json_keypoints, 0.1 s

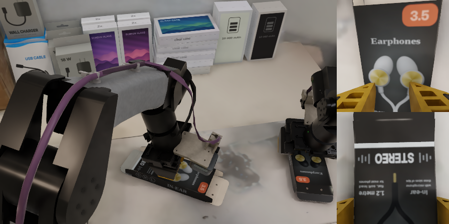R 296 -341 31, 36 -18 -92, -39 -92 3, 71. L 311 -41 52, -4 -21 -98, -78 62 -10, 31. Camera -77 76 620, 68 -18 -71, -25 -97 0
{"right": {"points": [252.8, -319.2, 140.7, 313.7, -298.6, 29.5, 278.2, -382.7, 32.1]}, "left": {"points": [315.5, -16.1, 169.0, 291.5, -25.3, 49.0, 330.9, -56.9, 54.3]}}

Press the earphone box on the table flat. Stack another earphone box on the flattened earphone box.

{"right": {"points": [255.5, -319.6, 156.1, 315.6, -300.4, 44.7, 281.2, -382.9, 47.8]}, "left": {"points": [321.7, -18.5, 168.6, 305.8, -29.6, 47.6, 344.3, -60.1, 55.5]}}
